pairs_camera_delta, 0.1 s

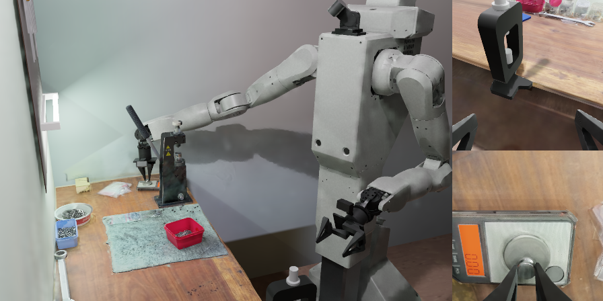R -365 127 2105, 6 98 21, -100 6 0, 16. L 305 277 1314, -70 57 -44, -66 -27 70, 89. Base. Head -58 50. Camera 886, 0 -94 -34

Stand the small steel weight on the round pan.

R: position x=-1 y=+3 z=+0 rotation rx=-0.1 ry=+0.0 rz=+0.0 grip=-5 | L: position x=+0 y=+0 z=+0 rotation rx=-0.1 ry=+0.0 rz=+0.1 | base forward=+0 left=+0 turn_left=+0.0
